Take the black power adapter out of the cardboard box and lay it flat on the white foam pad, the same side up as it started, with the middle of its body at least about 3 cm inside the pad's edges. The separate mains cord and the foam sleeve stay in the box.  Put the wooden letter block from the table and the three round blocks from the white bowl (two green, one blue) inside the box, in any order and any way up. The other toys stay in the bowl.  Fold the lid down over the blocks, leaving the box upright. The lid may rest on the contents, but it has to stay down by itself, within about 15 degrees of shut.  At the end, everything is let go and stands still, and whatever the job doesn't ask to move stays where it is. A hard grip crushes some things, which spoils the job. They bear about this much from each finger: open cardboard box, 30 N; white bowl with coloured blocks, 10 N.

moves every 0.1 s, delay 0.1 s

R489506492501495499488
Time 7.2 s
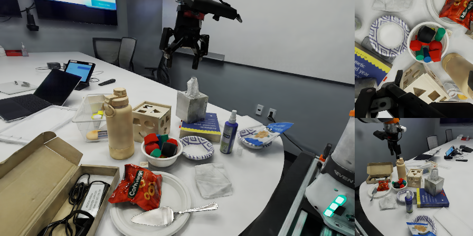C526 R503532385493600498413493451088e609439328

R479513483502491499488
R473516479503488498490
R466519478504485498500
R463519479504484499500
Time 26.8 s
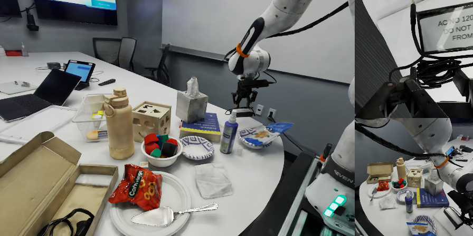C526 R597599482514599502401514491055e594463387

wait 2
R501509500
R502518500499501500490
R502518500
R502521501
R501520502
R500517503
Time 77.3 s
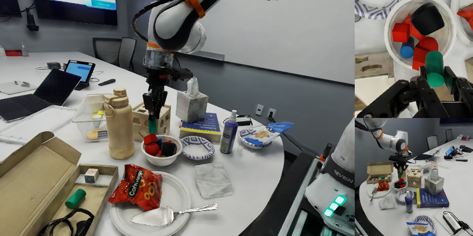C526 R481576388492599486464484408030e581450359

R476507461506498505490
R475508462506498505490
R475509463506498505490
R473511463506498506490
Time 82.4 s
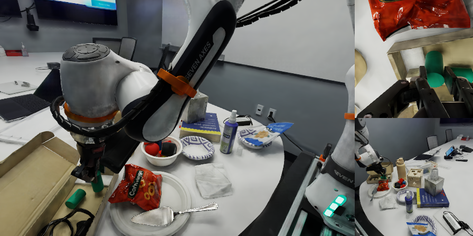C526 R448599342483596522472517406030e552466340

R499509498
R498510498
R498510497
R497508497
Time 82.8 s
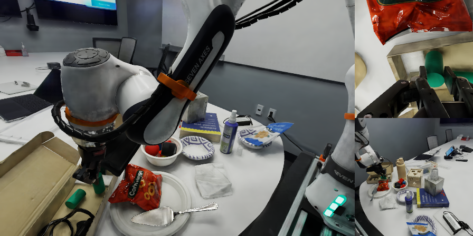C526 R449601342484596523472518406030e551467340

R497507497
R496505497498499502490
R496504497498499502490
R496504497498499502490
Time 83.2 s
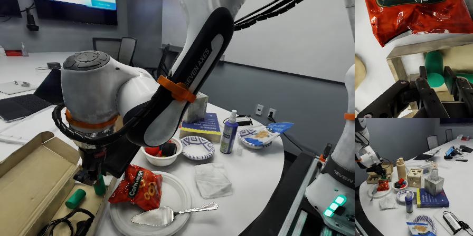C526 R449602342485596523472518406030e551467340

R496504497498499502490
R497504497
R498503498
R499502499
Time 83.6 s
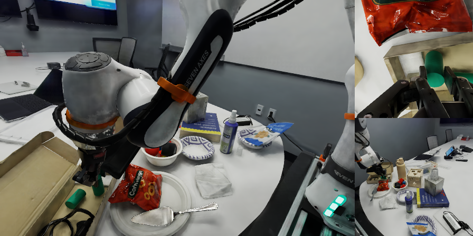C526 R448602341483596522472517406030e550468340

hold
R501502499
R501502499
R501502499
R501502499
R501501499
R501501499
R501501499
R501501499
R501501499500499500514
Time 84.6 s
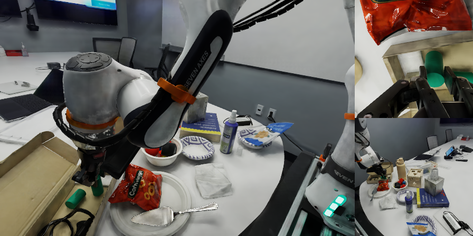C526 R448602341483596522472516405030e550468340

R501501499500499500510
R501501499500499500510
hold
R501496502
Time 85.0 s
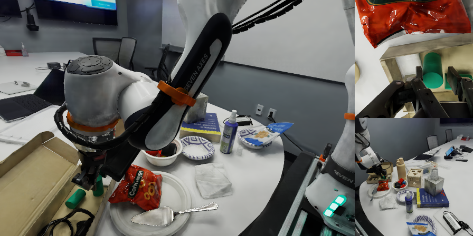C526 R448604341483596521472516405040e550468340

R500493502
R500493502
R500493502
R500494502
R501495502
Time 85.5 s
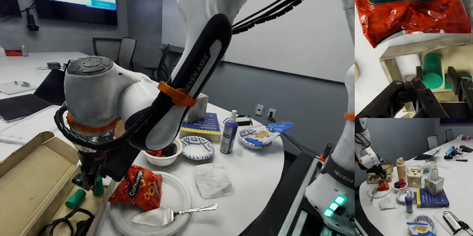C526 R448603341482596521473516405040e550468340

R502497502
R504488500
R506479498
R511470500
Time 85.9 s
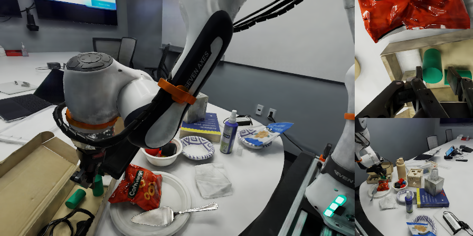C526 R447601341481596521473516405040e551467340

R516465502
R526472514497502496500
R534481525495502495500
R538490532494502495500
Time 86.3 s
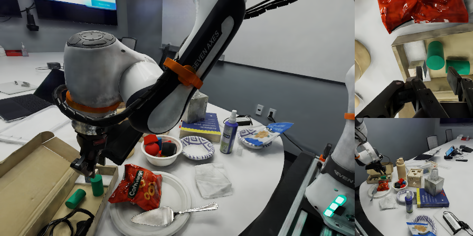C526 R449592343481596522473516405040e556462341

R540495535494502495500
R538497533493502496500
R536497529493502497500
R534496529493502498500
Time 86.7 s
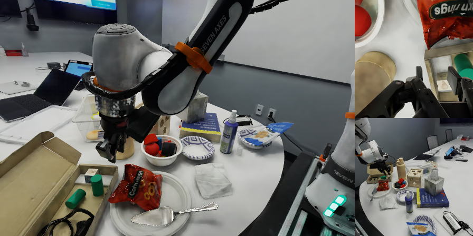C526 R460590356486597519472515405040e562457345

R533496529493502498500
R532496529492502499500
R531496529492502499500
R531495530492501499500
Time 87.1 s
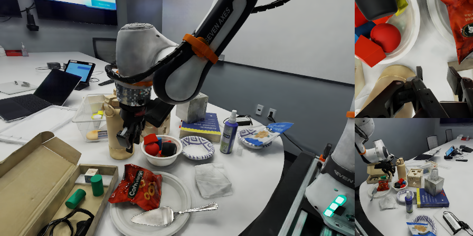C526 R469590367490598515471511405040e568454349

R530495529493501499500
R529495529493501499500
R529495530494502499500
R528495528494502499500
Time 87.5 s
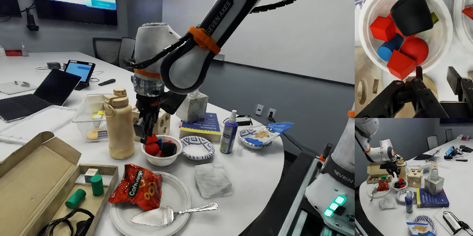C526 R478589378492599509470507405040e573452352

R521496518495502499500
R518496514495501499500
R516496510496501499500
R515496509496501499500
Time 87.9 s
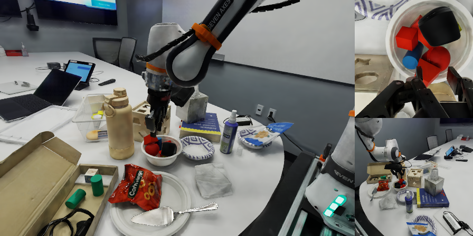C526 R485588387493600507470504405040e576451354

R514496509496501499500
R512497507496501499500
R510497505496501499500
R509497503496501499500
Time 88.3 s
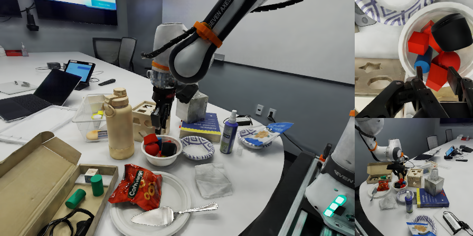C526 R488588391493600506470503405040e578450355

R508497502496501499500
R507497500497502499500
R506497500497502499500
R506497500497501499500
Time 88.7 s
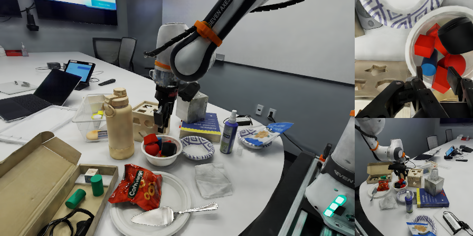C526 R490588393494600505470503405040e579450356

R505497499497501499500
R503497498497501500500
R502497496497501500500
R502498496497501500500
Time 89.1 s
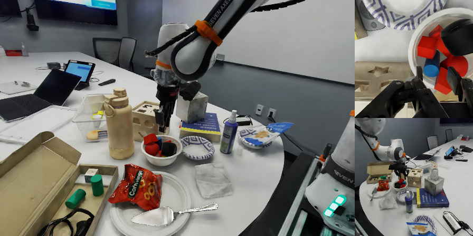C526 R491587394494600504470503405040e579450356

R501498495497501500500
R501498496497502500500
R501498497
R501498498
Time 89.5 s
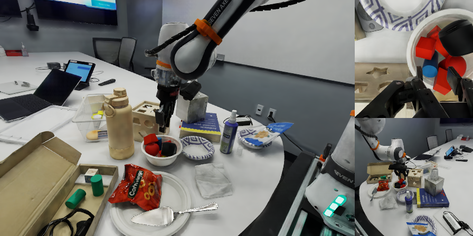C526 R491587394494600503469501405040e579450356

hold
hold
hold
hold
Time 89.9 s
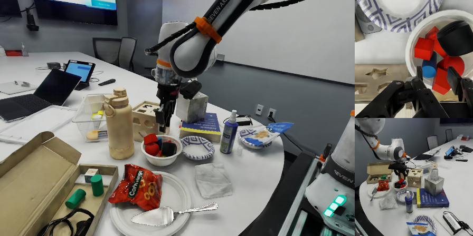C526 R492587393494600502468500405040e580449356

hold
R498505501502494503500
R497509502503488505500
R495513502505483508500
R493516503505481510500
R492519504505483509500
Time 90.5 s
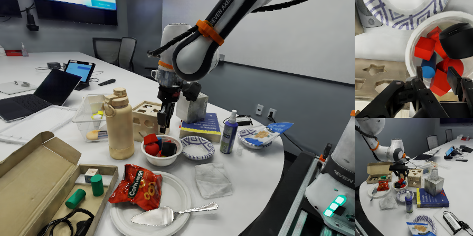C526 R492588393491600503479501402040e580449356

R491521504504486508500
R490523504503491506500
R489523503503495504500
R489522503502497503500
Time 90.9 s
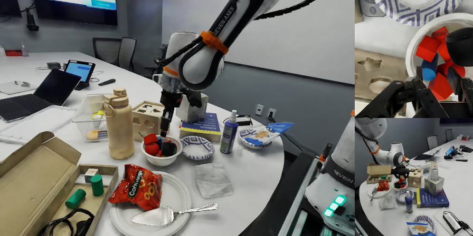C526 R491592393485599504491502400040e579450358

R490520504502498503500
R490518504502499503500
R489516504502500503500
R489516504502500502500
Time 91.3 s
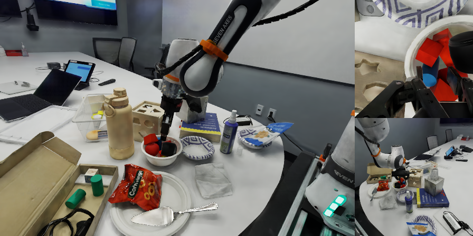C526 R491596393484599504493502400040e577452360

R488516503
R488513503
R487511503502501503500
R487509503502501503500
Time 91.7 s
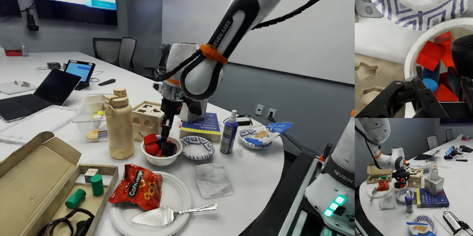C526 R492599393484599504494503400040e576453361

R488508503502501503500
R488507503
R488507503
R490507502
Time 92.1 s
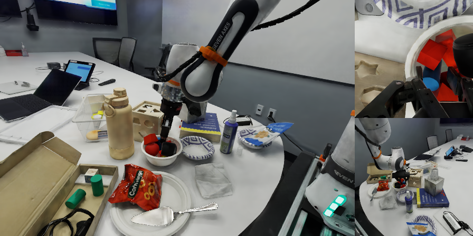C526 R490599394483598504494503400040e576454362

R493506501
R496503501
R498500501
R500498501
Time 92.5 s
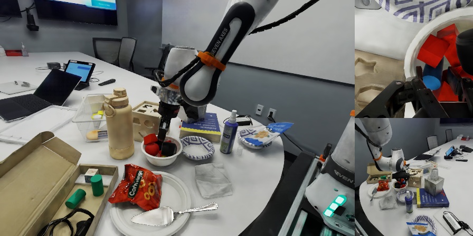C526 R488601394482598505493504400040e574456363

R501498500
R502499500
R502499500
R502499500
R502499500
R502499500
R502499500
R502499500
R500499500
R498500499
R498500499
R498500499
R498500499
R498500499
R498500500500500499460
R499500500500500499460
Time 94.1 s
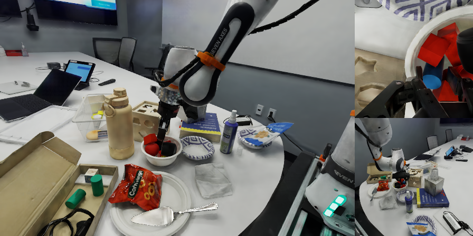C526 R488601394481598505493504400038e573456363

R499500500500500499463
R500500500499500499471
R501501500499500499471
R501501500499500499471
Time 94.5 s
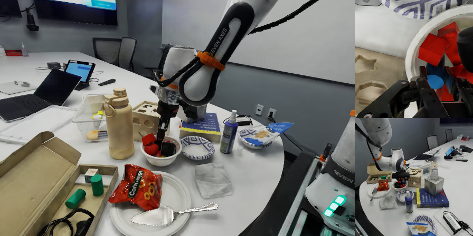C526 R487601394481598506493504400029e573456363

hold
hold
hold
hold
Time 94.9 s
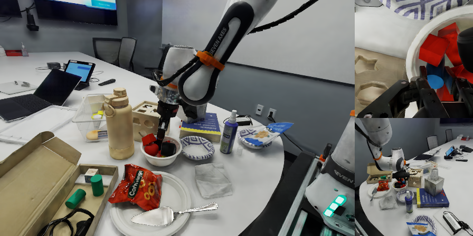C526 R488601394482598505493504400029e573456363

hold
hold
hold
hold
hold
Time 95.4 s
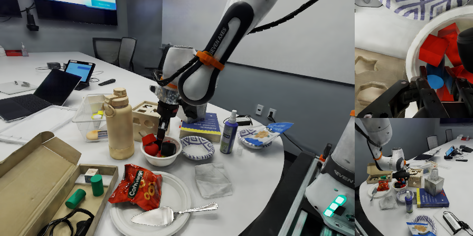C526 R488601394482598505493504400029e573456363

hold
hold
hold
R500494500
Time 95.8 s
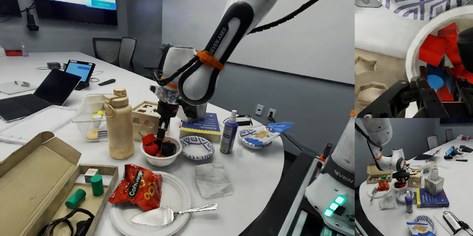C526 R488601394482598505492504400029e573456363

R500488501
R500482501
R500477503
R502467503
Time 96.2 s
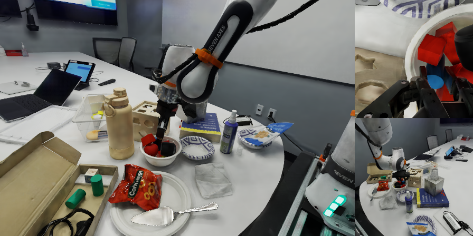C526 R487600394482598504493502400029e574455363

R503459503
R505447503
R506438502
R507439493503502500490
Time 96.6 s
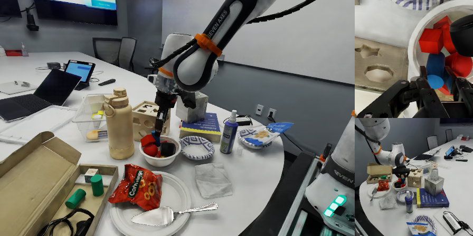C526 R485591394482598503493501400029e578452360

R508443484503505500490
R509462469503510501490
R511480459503514501490
R513493453503517501490
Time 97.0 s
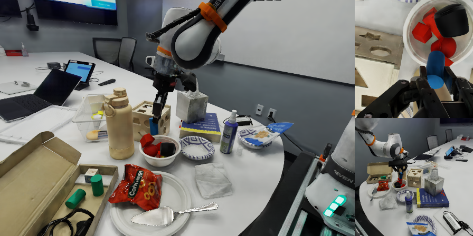C526 R484577389481598504488502401029e584446351

R510499452504518502490
R506500455505519503490
R504499457505518504490
R499500458505519505490
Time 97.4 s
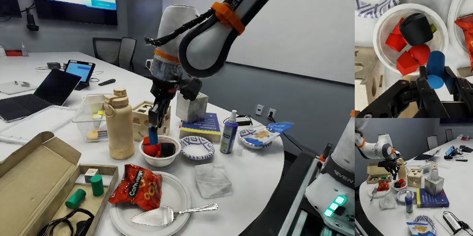C526 R485578374483598507472502404029e586444345

R496500458505519505490
R493501459505519505490
R488502459504519506490
R484504459503520506490
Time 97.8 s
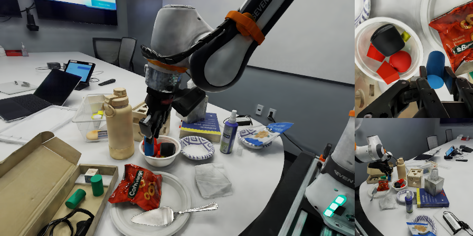C526 R483579361483598513456504410029e584444342

R481506461502519505490
R476508462502519505490
R474509464502520504490
R472510466503520503490
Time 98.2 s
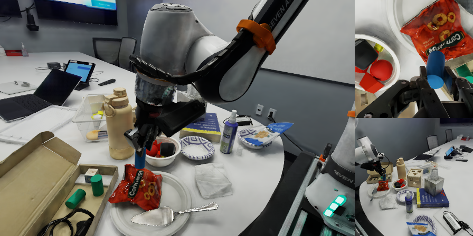C526 R478581347482597517440503420029e581446341

R469511468503520503490
R464511470503520503490
R462512473503519503490
R458512481503517503490
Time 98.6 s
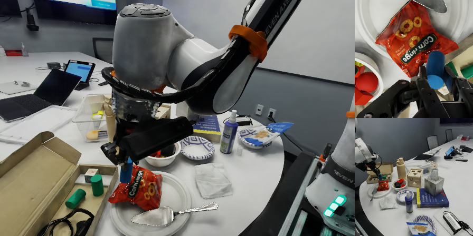C526 R471584336484596521426503433029e573449340

R457512489503514503490
R458511496503512503490
R463510500503510503490
R471508501504507503490
